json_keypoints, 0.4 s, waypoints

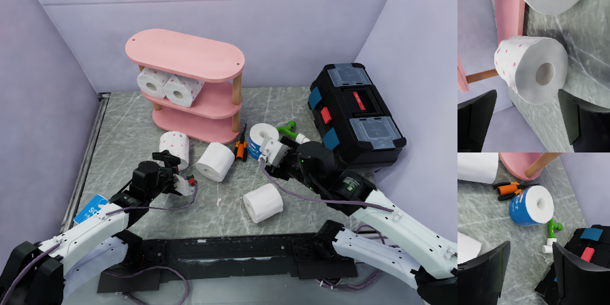R 233 -157 226, 77 44 -45, 63 -49 61, 55. L 283 199 102, 78 -37 -50, -53 3 -85, 83. Camera -155 12 860, 53 -3 -85, -4 -100 1
{"right": {"points": [140.3, -209.6, 280.6, 209.7, -138.5, 203.5, 256.9, -174.9, 248.8]}, "left": {"points": [188.9, 243.1, 162.4, 255.3, 200.1, 58.5, 310.1, 197.3, 146.2]}}

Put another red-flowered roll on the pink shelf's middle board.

{"right": {"points": [140.3, -209.5, 280.6, 209.6, -138.6, 203.4, 256.8, -174.9, 248.7]}, "left": {"points": [195.2, 240.2, 171.6, 264.2, 196.3, 69.4, 317.2, 194.2, 159.4]}}
